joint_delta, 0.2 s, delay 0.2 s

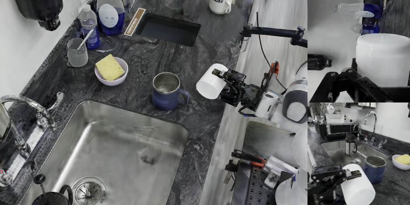R joints -61 13 -7 -171 128 87 82, 339 -263 95, 96 -27 -2, -3 -7 -100, 75. Camera 287 509 942, 19 -58 -79, -95 -31 0

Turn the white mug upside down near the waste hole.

R542516496538592522095461
